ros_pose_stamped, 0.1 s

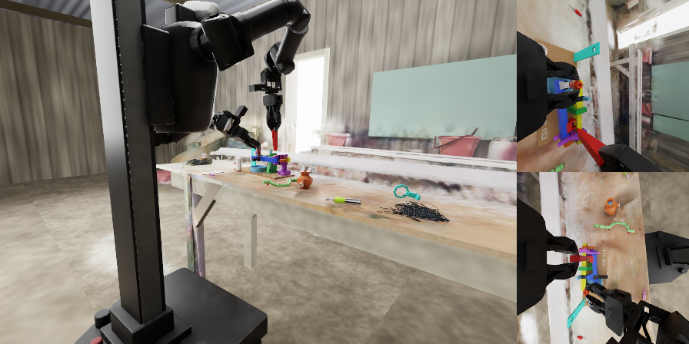R 470 -84 233, 8 -1 -100, 16 99 0, 18. L 500 44 134, 83 -17 -53, -19 -98 1, 25. Camera -577 -840 258, 76 62 -18, 63 -77 0
right_pose: {position: {x: 0.4705, y: -0.0837, z: 0.2331}, orientation: {x: 0.080, y: 0.996, z: -0.003, w: 0.042}}
right_gripper: {position: 0.0177}
left_pose: {position: {x: 0.4999, y: 0.0440, z: 0.1344}, orientation: {x: 0.871, y: -0.082, z: 0.482, w: 0.050}}
left_gripper: {position: 0.0250}

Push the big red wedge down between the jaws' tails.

right_pose: {position: {x: 0.4707, y: -0.0837, z: 0.2332}, orientation: {x: 0.081, y: 0.996, z: -0.004, w: 0.043}}
right_gripper: {position: 0.0027}
left_pose: {position: {x: 0.4994, y: 0.0452, z: 0.1260}, orientation: {x: 0.872, y: -0.083, z: 0.480, w: 0.049}}
left_gripper: {position: 0.0098}
